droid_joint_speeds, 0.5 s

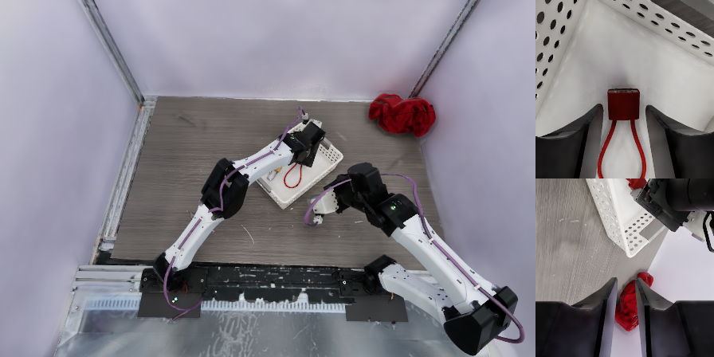R joints 30 52 46 -39 1 -89, 261 -194 184, 61 35 -71, 62 35 70, 21. L joints -47 144 125 -35 -17 -20, 438 -103 36, 59 -21 -78, -35 -94 -1, 45. Camera -138 22 933, 48 0 -88, 1 -100 1

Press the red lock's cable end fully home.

[0.00, 0.00, 0.00, 0.00, 0.00, 0.00, 0.76, -0.02, -0.36, -0.17, -0.12, -0.01, 0.04, 0.48]
